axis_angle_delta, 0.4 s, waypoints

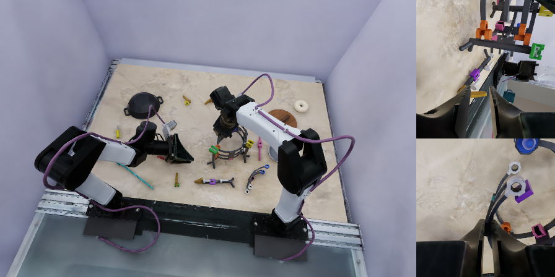R 318 -60 103, 34 3 -94, -44 -88 -18, 8. L 208 53 73, 21 -90 -38, -2 -39 92, 26. Camera -118 -37 864, 47 3 -88, 10 -99 2

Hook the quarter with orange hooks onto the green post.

right position: -1.0 0.3 0.0; rotation: 0.29 0.55 0.78 0.5; gripper: 0.0
left position: 0.0 0.0 0.0; rotation: -0.37 -0.93 0.02 0.1; gripper: 2.6
